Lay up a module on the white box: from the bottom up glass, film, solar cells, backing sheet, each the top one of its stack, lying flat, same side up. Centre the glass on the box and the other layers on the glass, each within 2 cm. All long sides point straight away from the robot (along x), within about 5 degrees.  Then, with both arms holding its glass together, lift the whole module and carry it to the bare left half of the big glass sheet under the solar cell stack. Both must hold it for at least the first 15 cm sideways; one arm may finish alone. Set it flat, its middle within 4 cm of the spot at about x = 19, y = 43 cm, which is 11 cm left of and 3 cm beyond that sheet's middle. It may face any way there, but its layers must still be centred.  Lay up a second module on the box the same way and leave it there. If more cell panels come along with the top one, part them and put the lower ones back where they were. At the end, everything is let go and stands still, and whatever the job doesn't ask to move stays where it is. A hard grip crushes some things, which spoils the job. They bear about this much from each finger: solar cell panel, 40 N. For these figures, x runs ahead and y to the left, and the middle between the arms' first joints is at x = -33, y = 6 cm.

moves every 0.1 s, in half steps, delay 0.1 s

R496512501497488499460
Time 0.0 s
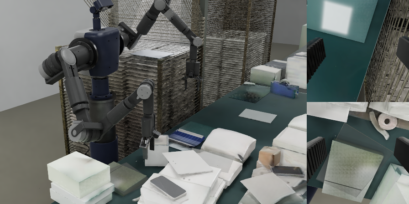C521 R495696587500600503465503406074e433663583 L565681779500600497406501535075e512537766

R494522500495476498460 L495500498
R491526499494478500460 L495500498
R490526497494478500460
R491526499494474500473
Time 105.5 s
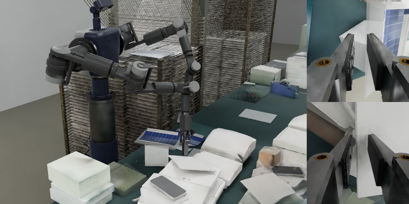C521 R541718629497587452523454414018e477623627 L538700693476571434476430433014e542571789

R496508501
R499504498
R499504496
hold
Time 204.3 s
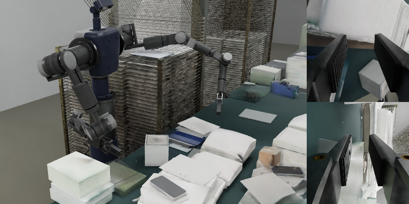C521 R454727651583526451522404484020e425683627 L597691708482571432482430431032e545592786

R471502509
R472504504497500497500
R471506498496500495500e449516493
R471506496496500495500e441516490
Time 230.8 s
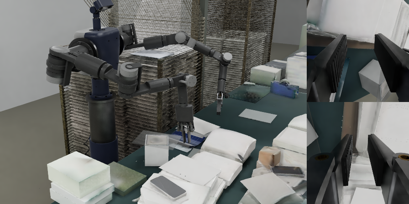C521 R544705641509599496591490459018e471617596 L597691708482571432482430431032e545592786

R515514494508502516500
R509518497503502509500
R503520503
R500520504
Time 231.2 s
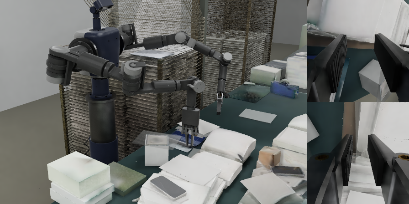C521 R547709640500600499591500458018e475616604 L597691708482571432482430431032e545592786

R500520500
R500518500
R500516500
R501512502
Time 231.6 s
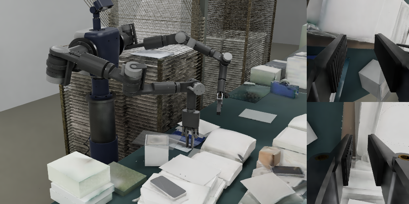C521 R547712640500600500591500458018e475618605 L597691708482571432482430431032e545592786

R500510500
R500512500
R500512500
R498510501
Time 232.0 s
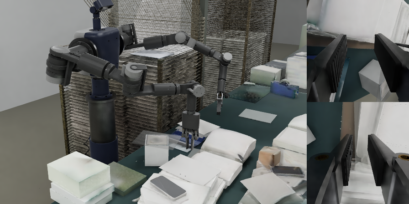C521 R547714640500600500591500458018e475619606 L597691708482571432482430431032e545592786

R498508501
R500508500
R500508500
R501508502
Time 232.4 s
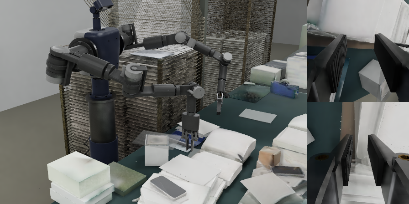C521 R547716640500600500591500458018e475620606 L597691708482571432482430431032e545592786

R500506500
R500504500
R500506500
R500506500
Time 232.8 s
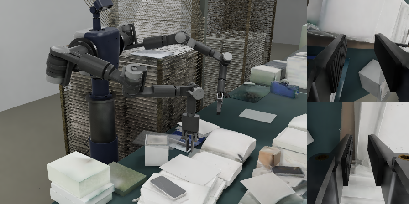C521 R547717640500600500591500458018e475620607 L597691708482571432482430431032e545592786

R500504500
R500504500
R500506500
R501506502
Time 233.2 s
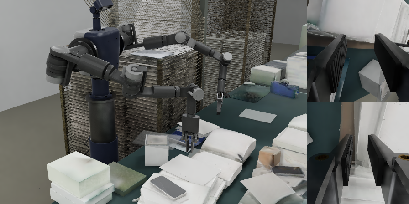C521 R547718640500600500591500458018e474621607 L597691708482571432482430431032e545592786

R500504500
R500504500
R500506500
hold
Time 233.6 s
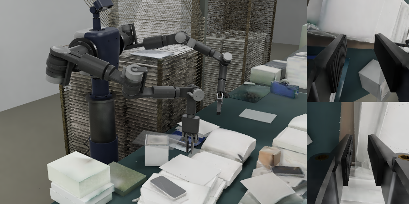C521 R547719640500600500591500458018e474621607 L597691708482571432482430431032e545592786

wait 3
R500502500
R500504500
R500506500
R500506500
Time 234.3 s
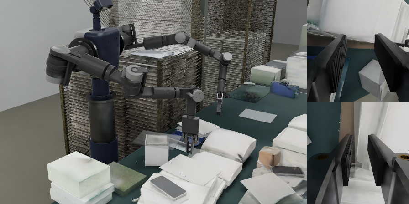C521 R547720640500600500591500458018e474622607 L597691708482571432482430431032e545592786

R500506500
R500506500
R498506501
R500504500
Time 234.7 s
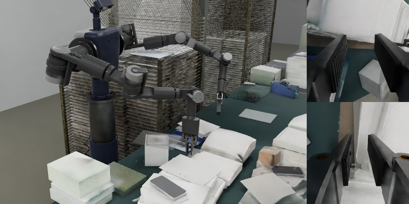C521 R547721640500600500591500458018e474622608 L597691708482571432482430431032e545592786

R501506502
R500506500
R498504501
R500504500
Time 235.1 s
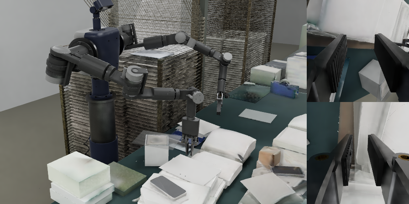C521 R547722640500600500591500458018e474623608 L597691708482571432482430431032e545592786

R500506500
R501504502
R499502503503500501482
R499502503503500501482
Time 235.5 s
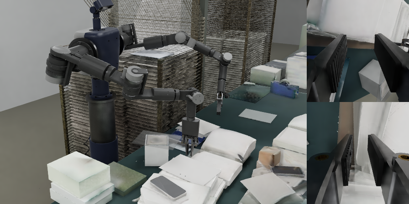C521 R547723640500600500591500458014e474623609 L597691708482571432482430431032e545592786

R499502498500500500491
R500500500500500500493
R500500500500500500493
R500500500500500500493
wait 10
R500488500
R500476500
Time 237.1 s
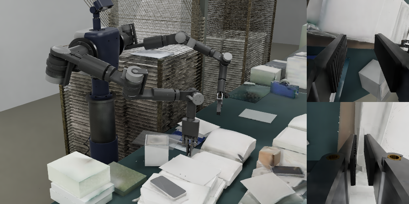C521 R547723641499600500591501458008e474623609 L597691708482571432482430431032e545592786

R502464499
R504456499
R504440499
R502426499
